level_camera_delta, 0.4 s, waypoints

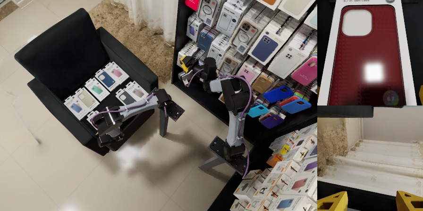R 132 1098 642, -73 28 62, -22 -96 18, 45. L -345 1425 360, -55 67 50, 68 2 73, 92. Camera 1473, 0 94 34, 100 0 0

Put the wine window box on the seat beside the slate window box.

R500500500500500500501 L500500500500500500485
